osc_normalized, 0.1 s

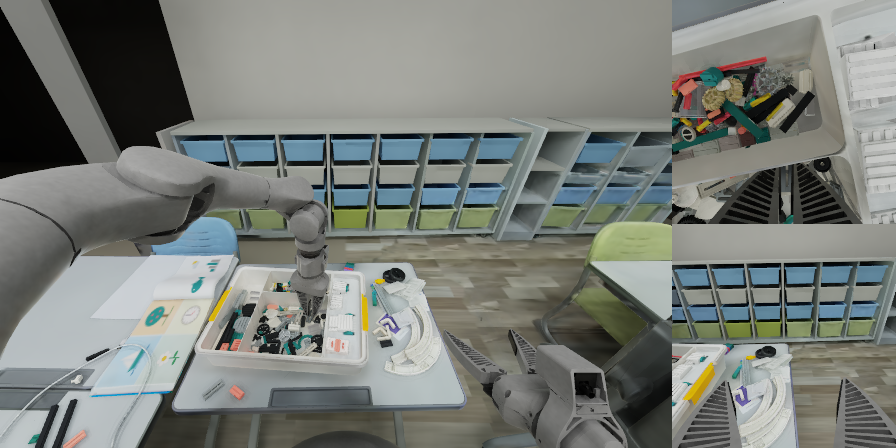R 334 -254 213, 92 1 -38, 2 -100 0, 119. L 527 108 32, 0 5 -100, -29 -96 -5, 11. Base. Camera 44 26 666, 84 1 -55, 1 -100 0

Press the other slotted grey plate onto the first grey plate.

[0.000, 0.000, 0.000, 0.000, 0.000, 0.000, -0.99, -0.007, -0.007, 0.014, 0.000, 0.000, 0.000, 0.90, 0.000, 0.000, 0.000]
